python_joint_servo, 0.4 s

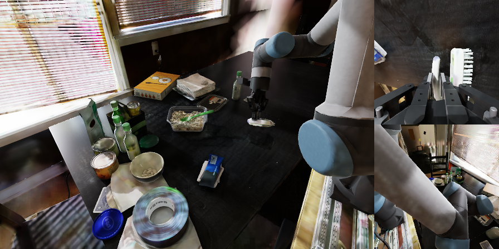R joints -231 -70 120 -110 -83 -37, 356 -174 98, -22 47 -85, -31 -86 -40, 11. Camera 191 499 542, 50 -63 -60, -80 -60 -4
arm.servo_j([-4.027, -1.216, 2.093, -1.913, -1.441, -0.649])
arm.gripper.move(0.011)

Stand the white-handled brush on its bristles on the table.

arm.servo_j([-4.145, -0.899, 1.789, -1.306, -1.232, -1.285])
arm.gripper.move(0.000)
